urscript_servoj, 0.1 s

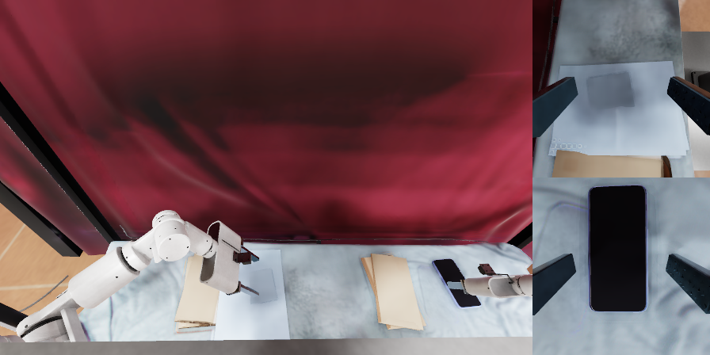R joints -58 22 14 -71 82 21 0, 389 -637 48, 41 3 -91, 6 -100 0, 93. L joints -109 -93 143 -91 -33 76 34, 381 39 151, 0 -56 -83, -100 0 0, 94. Torso joints 37. Base. Camera 57 -2 866, 71 0 -70, -1 -100 -1
servoj([-1.0208, 0.3852, 0.2511, -1.2424, 1.4340, 0.3692, -0.0009]) # right
rq_move(2) # right
servoj([-1.8975, -1.6189, 2.4981, -1.5873, -0.5704, 1.3209, 0.6004]) # left
rq_move(0) # left
set_torso([0.037])
set_base([0.000, 0.000, 0.0000])

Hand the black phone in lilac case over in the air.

servoj([-1.0256, 0.3918, 0.2511, -1.2360, 1.4346, 0.3639, -0.0020]) # right
rq_move(0) # right
set_base([0.000, 0.000, 0.0003])
